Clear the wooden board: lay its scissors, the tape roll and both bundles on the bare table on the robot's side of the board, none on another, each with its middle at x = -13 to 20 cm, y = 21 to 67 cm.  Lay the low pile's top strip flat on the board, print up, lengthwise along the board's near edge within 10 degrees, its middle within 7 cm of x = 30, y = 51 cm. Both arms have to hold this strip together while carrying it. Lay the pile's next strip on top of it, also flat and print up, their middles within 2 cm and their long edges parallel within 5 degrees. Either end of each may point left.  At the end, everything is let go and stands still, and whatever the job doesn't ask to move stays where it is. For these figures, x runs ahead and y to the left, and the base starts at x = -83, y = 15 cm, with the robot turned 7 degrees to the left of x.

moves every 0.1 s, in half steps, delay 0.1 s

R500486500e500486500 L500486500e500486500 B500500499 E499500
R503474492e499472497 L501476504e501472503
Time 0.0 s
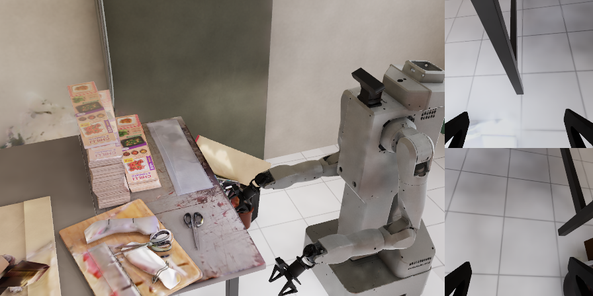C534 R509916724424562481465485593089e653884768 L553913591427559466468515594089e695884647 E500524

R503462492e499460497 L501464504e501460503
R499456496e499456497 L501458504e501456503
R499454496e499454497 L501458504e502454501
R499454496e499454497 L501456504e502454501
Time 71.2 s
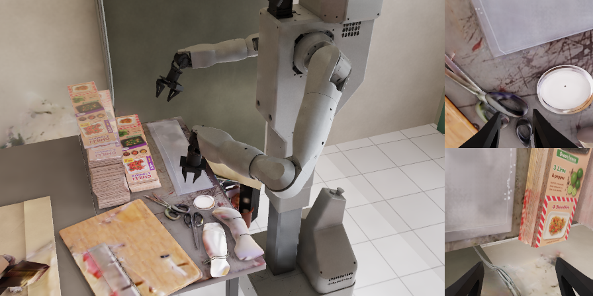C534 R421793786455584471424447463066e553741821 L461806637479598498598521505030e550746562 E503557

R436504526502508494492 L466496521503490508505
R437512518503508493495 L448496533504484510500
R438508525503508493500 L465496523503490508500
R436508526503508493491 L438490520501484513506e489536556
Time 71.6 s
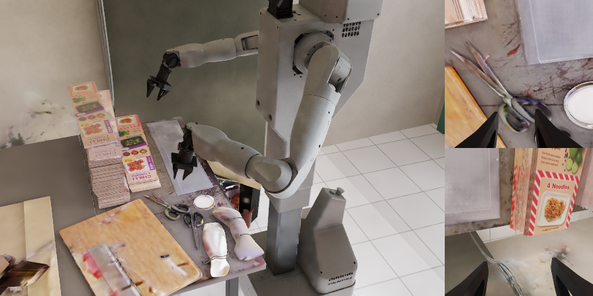C534 R410796791457587475419451467058e540740820 L452805641472596498595528514034e548752570 E503557

R434502525502508494491 L459488516501488509506e500536549
R432500525502508494495 L441492528503484514500
R437502522500508494500 L475504531505492504500
R453496516500506496500 L488504514
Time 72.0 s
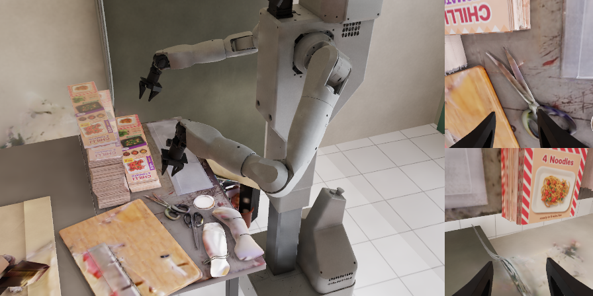C534 R398800795460589479416455471049e528740817 L441803644464593496591536522039e546757578 E503557

R456502513500506496495 L470500516501492507500e506534556
R463514511501504496495 L469502507500490506500e513540559
R456518508501504496500 L457514528503488510500e504544581
R458516509501504496500 L488522540506496500500
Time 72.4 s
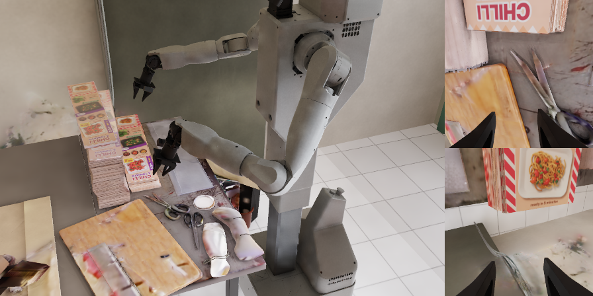C534 R391802799462590481413458474044e520741813 L434802644459591493586541529039e545762587 E503557

R467530496 L488534530
R479542483499502497500 L486544518500500500500e518532563
R493544480 L484542507e523534567
R499534480 L504542523
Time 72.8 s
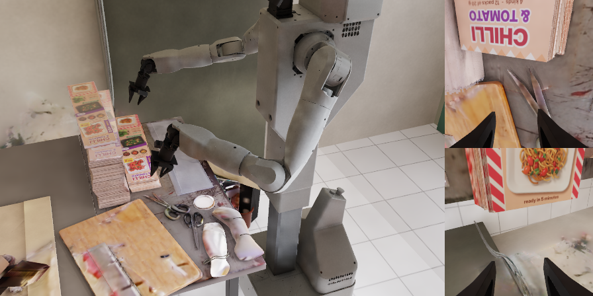C534 R386810798463591482412459476044e514744808 L428807644457590491584544531039e547767596 E503557

R499514491 L517530533504502495500
L503506510e507506516
R496492500 L495494496
R497492501 L497494497
